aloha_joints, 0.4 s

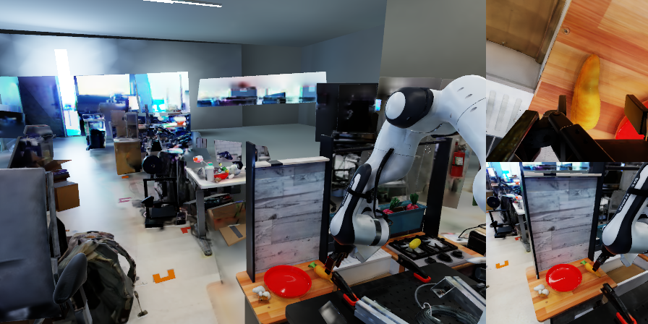R joints -15 56 11 -123 2 193 -37, 551 -5 29, 27 13 -96, -42 91 0, 62. Camera -240 619 691, 92 -30 -24, -31 -95 0
[-0.266, 0.984, 0.198, -2.138, 0.030, 3.368, -0.651, 0.71]

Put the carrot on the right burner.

[-0.257, 1.124, 0.192, -2.014, 0.024, 3.391, -0.670, 0.71]
